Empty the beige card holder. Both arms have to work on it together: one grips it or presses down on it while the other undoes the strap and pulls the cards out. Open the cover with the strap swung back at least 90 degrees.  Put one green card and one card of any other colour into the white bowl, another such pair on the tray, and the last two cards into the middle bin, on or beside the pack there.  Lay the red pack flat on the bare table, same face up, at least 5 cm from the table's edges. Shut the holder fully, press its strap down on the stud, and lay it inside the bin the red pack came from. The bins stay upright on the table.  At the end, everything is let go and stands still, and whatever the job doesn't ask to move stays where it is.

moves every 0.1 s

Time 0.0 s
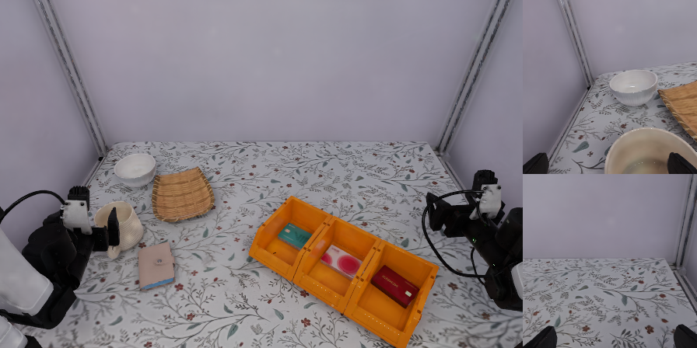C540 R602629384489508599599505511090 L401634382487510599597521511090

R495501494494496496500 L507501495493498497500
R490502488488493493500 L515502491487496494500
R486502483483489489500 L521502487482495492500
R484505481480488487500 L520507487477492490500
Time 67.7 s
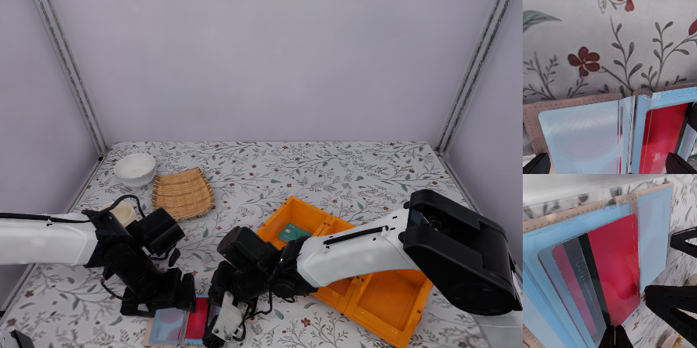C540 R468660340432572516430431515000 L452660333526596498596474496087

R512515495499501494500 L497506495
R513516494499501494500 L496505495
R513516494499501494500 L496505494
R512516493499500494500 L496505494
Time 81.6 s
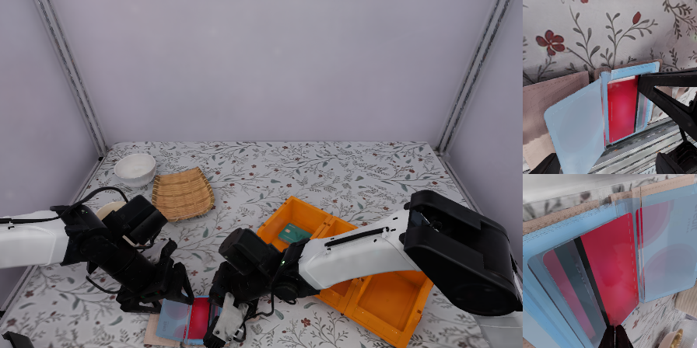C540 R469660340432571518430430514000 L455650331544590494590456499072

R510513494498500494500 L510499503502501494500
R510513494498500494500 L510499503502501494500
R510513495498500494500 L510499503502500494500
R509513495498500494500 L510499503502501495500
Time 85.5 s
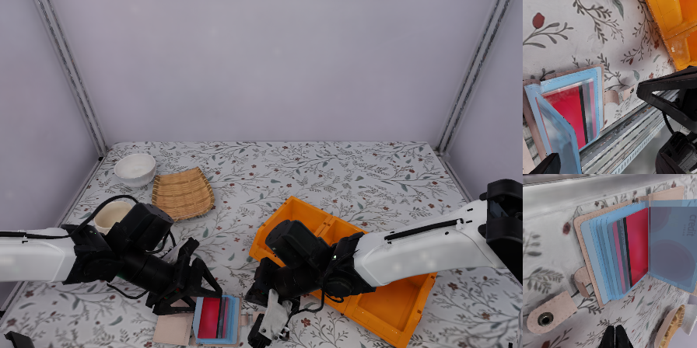C540 R489654337432572517430430514000 L471647331570571495571429498072

R501503500 L501502500
R501503500 L500502501
R501503500 L499502502
R501502500 L499501502
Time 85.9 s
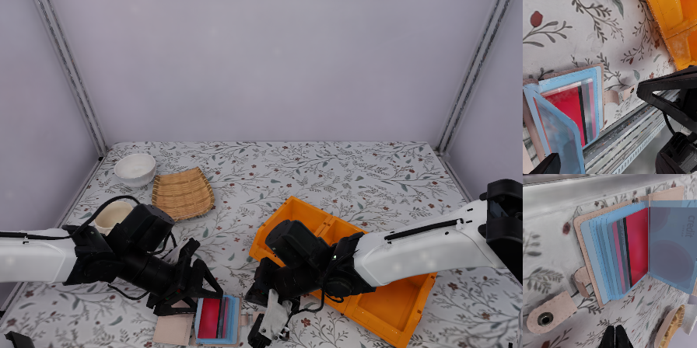C540 R489654337432572517430430514000 L472648331570571495571430498072

R501502500
R501502500
R501502500
R501502500
R501502499
R501502499
R501502499
R501502499
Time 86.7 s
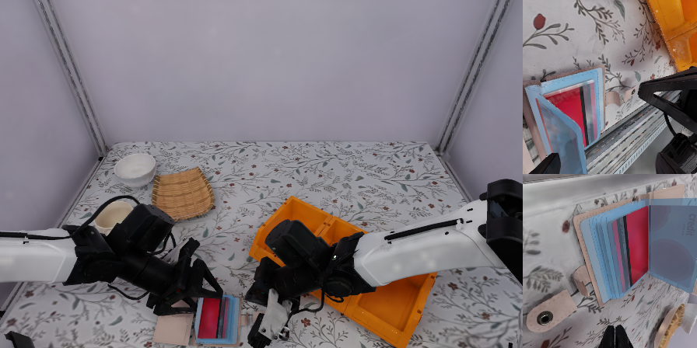C540 R489654337432572517430430515000 L472648331570571496571430498072

R501502499
R501502499
R501502499
R501502499
R501502499
R501502499
R501502499
R495508500
R488514500
R483519501
R479519502
R482509501
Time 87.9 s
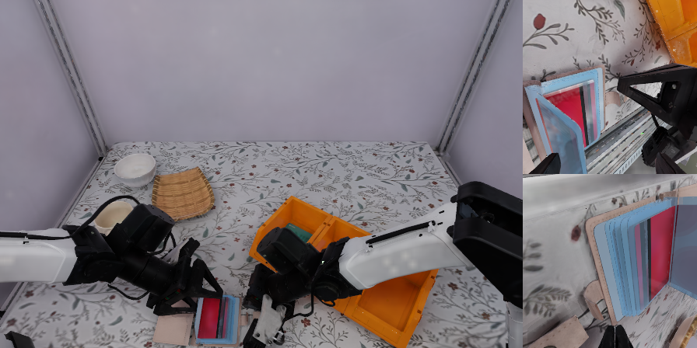C540 R486661338436575516427434516000 L472648331570571496571430498072

R485499501501500504500
R489497502502500505500 L500498500
R491499502501500504500 L499495500
R494504502501500503500 L499492501
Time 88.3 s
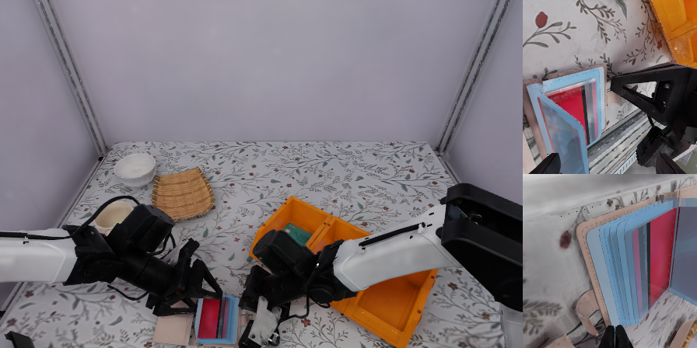C540 R485662338435574516428433515000 L471648331569572495572431499072

R497507501 L499489501
R500508500500500501500 L501488502
R503509500500500499500 L502488502
R504508500 L502490502502500497500
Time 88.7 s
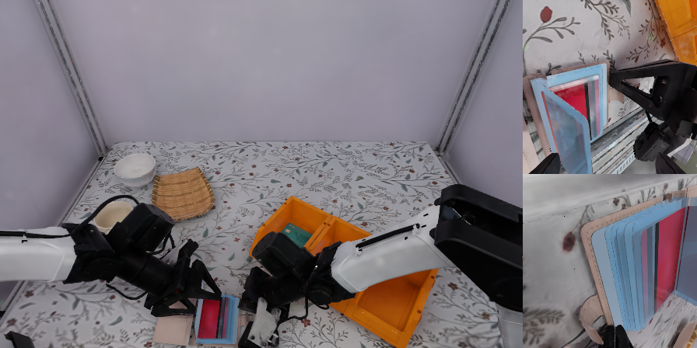C540 R484664338435574516427433515000 L471648330568573494573432500072

R504507499 L502490503502500497500
R503506499 L507488503502500497500
R503506498 L511488502502501497500
R503506499 L515489502502500497500
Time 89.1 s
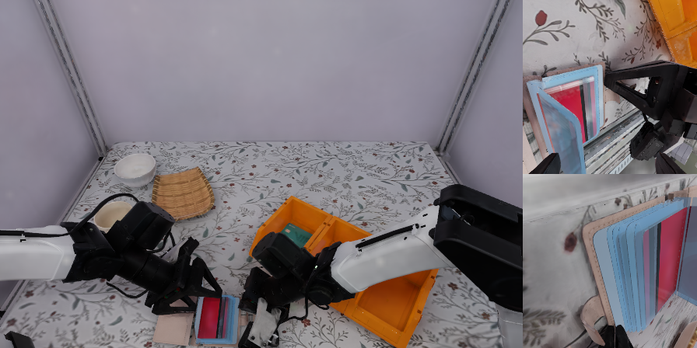C540 R484664338435574516427433516000 L472646331569572495572431499072

R503506499 L516493502
R503506499 L516500502
R503505498 L515504505
R502504499 L514506508502498498486
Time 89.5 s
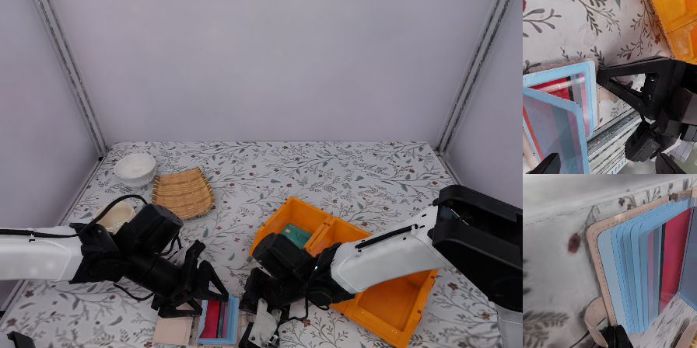C540 R485664338435574516427433516000 L475648329569573493573431499069

R502504499 L512506508503498498486
R503504499 L508507508503499497474
R502504499 L504509507503499497482
R502503499 L500512505503499496471
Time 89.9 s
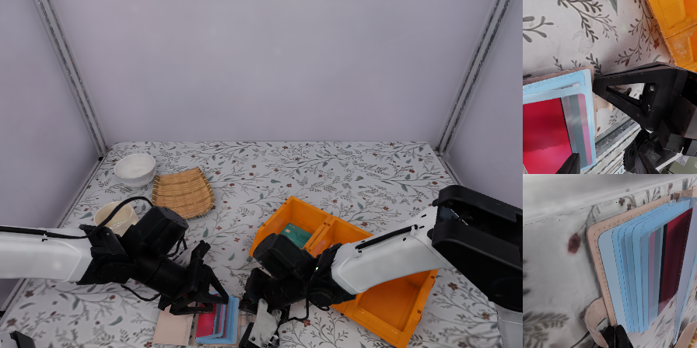C540 R485664338435574516428433515000 L477649330570572494572430499037

R502503499 L497517502502499497481
R502503499 L497517502501500497473
R502503499 L498515504501500496484
R502503499 L499509505502500496492
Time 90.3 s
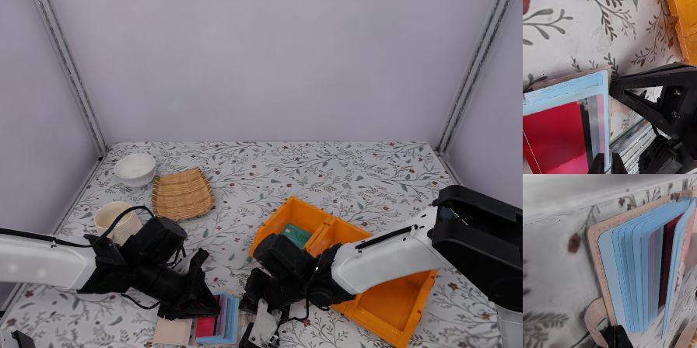C540 R485664338435574516428433515000 L475655330570572494572430500005

R502503499 L500507504502500495495
R502503499 L502506503502500495495
R502503499 L502507503501500495500
R502503499 L502509503501500496500
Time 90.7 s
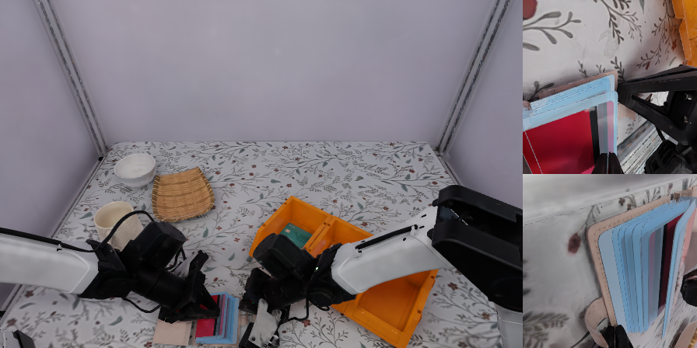C540 R485664338435574516428433515000 L475657330571570495570429499000

R502503499 L502508503501500496500
R502503499 L503508503501500496500
R502503499 L502506502500500497500
R502503499 L500504502
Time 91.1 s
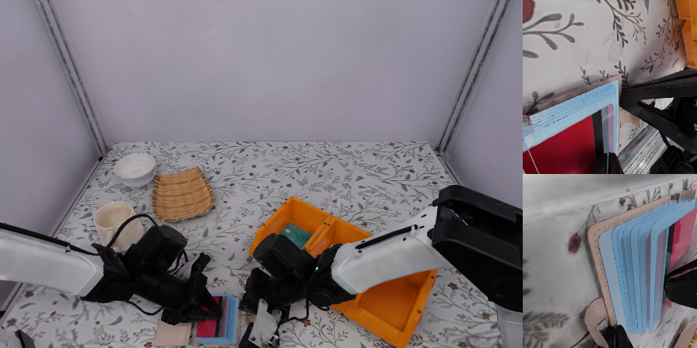C540 R485664338435574516428433515000 L476659331572569495569428498000

R502503499 L500502501
R502503499
R502503499
R502503499
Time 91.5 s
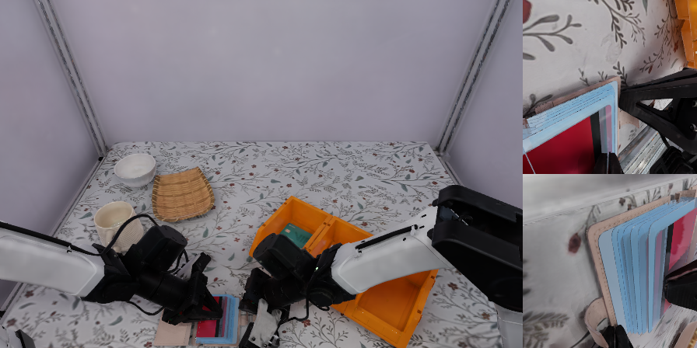C540 R485664338435574516428433515000 L476659331573569495569427498000

R502503499 L498502501
R502503499 L499501501
R502503499
R502503499
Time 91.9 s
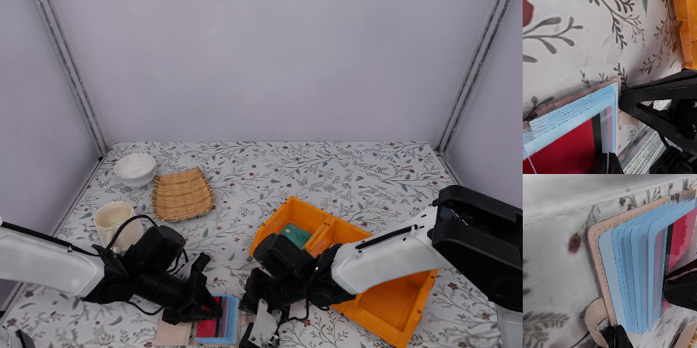C540 R485664338435574516428433515000 L476659331574567495567426498000

R502503499
R503498499500500501500 L494493498500500500514
R504494499500500502500 L489485497500500500505
R503488499 L477484495500500499507
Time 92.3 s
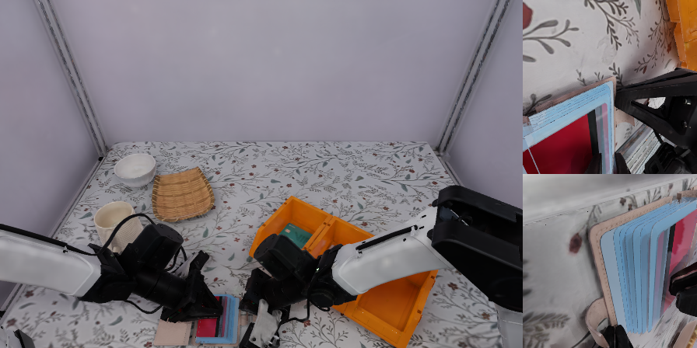C540 R485664338434573517428432515000 L475657331575566496566425499005

R502483498500500502500 L469489493
R502479498 L467495490499501500505
R502479498 L477499490499503501500
R501476499 L481499489499504501505
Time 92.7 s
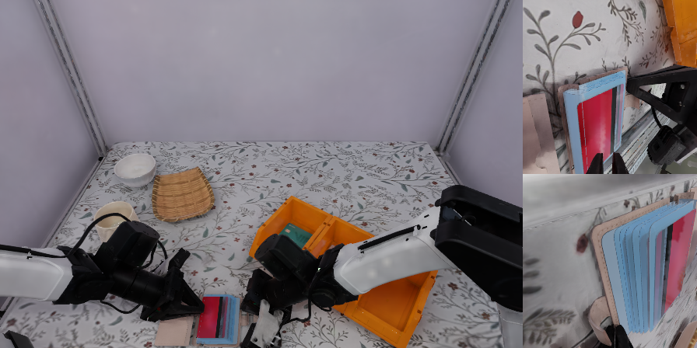C540 R486664337435574516427433515000 L467655331576565498565424500007

R499474500500500503500 L485498490499504500506
R497472500501500504500 L484498491500503500500
R496470501501500504500 L485498491500503500500
R494469502501500505500 L487498492500503500500
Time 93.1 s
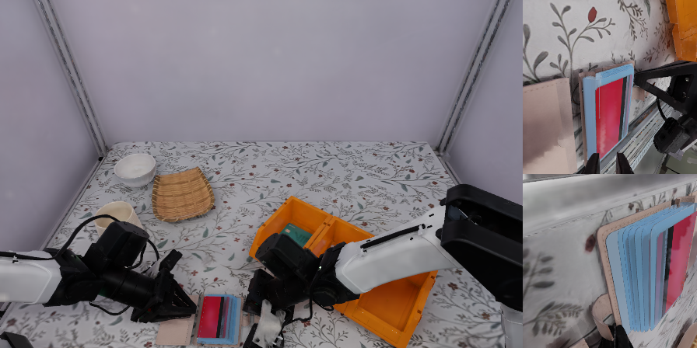C540 R487664337436576515426435516000 L463654330576565498565424500012

R493468502502500505500 L488498492499503500500
R491466503502500506500 L489499492499503500500
R491465503502500506500 L489499492499503500500
R490465504502500507500 L491499492500503501500
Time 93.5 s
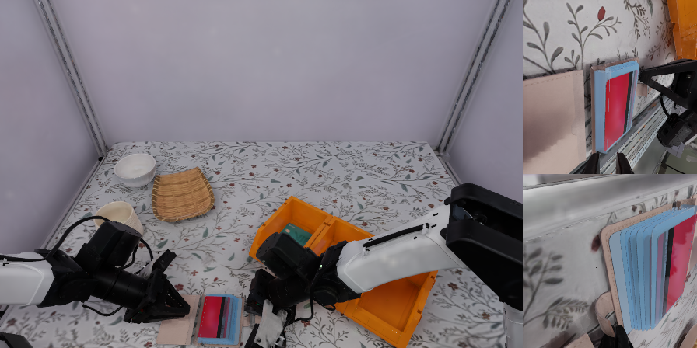C540 R488664336438577515425436516000 L460654330577564497564423500012

R488465504503500507500 L494499493500503501500
R487466505503500508500 L497499493500503501500
R487466505503500508500 L497500494
R487466506503500508500 L498500494
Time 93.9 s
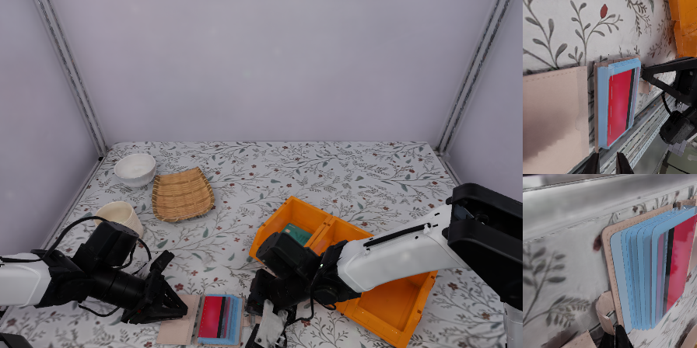C540 R488663336438577515425436517000 L459654329576565497565424499012

R487466505503500508500 L498499495
R487468505503500508500 L498499496
R490476504502500507500 L499499497
R495489502501500504500
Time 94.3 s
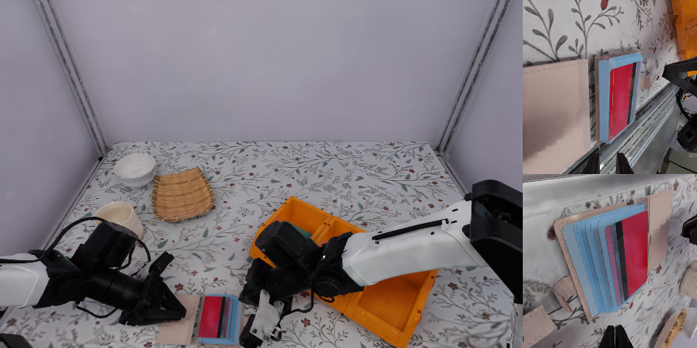C540 R485655337433573517429431514000 L458654328576565495565424499012

hold
R499503500
R499503500
R499503500
